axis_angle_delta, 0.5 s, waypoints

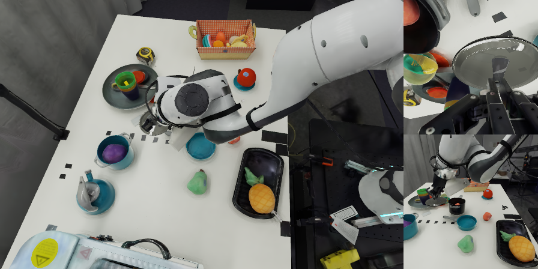R 788 -111 165, 48 -29 -83, 49 87 -3, 11. Camera 563 245 832, 7 -43 -90, -99 -16 0

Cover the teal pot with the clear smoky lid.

position: 11.3 9.3 -0.4; rotation: 0.07 0.00 1.00 25.3; gripper: 0.0
